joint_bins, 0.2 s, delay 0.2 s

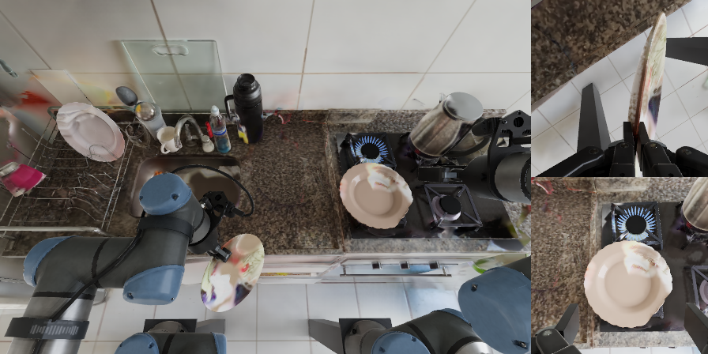R joints -73 -53 -112 -76 82 15, 370 -372 424, 50 1 -87, -1 -100 -1, 88. L joints -91 -60 -123 -95 83 31, 235 133 232, -14 -13 -98, -52 -84 18, 6. Camera 114 6 915, 45 0 -89, 0 -100 0

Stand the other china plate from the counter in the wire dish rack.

128 128 128 128 128 128 255 138 119 138 131 127 148 1
